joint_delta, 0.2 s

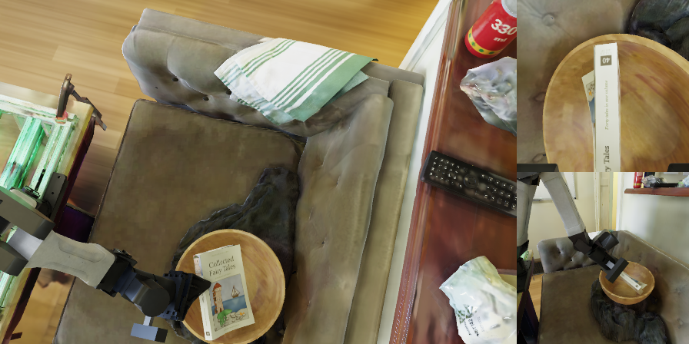R joints -17 114 42 26 -8 70, 413 -57 -10, 70 -6 -71, -72 -14 -68, 21. Camera 541 -33 1023, -7 25 -97, 97 25 0

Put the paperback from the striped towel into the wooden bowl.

R495537487521494492479
